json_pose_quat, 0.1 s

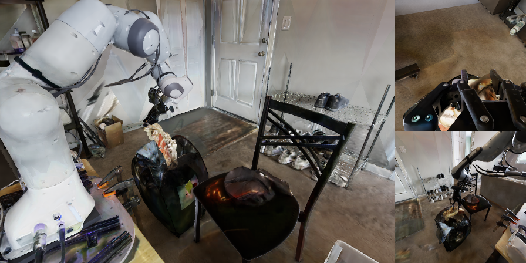R 486 367 16, -54 51 -67, 55 81 17, 40. Camera -16 -573 483, 61 64 -46, 71 -70 -2
{"arm": {"position": [0.486, 0.367, 0.016], "rotation": [0.359, -0.235, -0.882, -0.194], "gripper": 0.040}}

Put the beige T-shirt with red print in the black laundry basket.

{"arm": {"position": [0.484, 0.366, 0.015], "rotation": [0.368, -0.233, -0.883, -0.176], "gripper": 0.013}}
